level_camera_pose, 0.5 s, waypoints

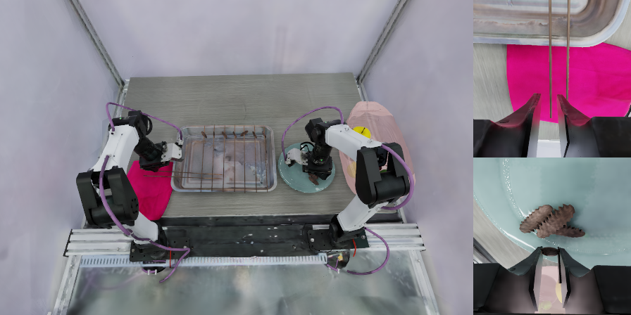R 310 903 403, 1 99 -15, 13 15 98, 18. L -301 843 413, 28 96 0, 4 -1 -100, 17. Camera 941, -1 88 47, 100 1 0
R578726351501599485513515598018 L425711353528596500504499400017

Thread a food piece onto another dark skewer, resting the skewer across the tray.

R572720353498600493553507585016 L425711353528596500504499400018
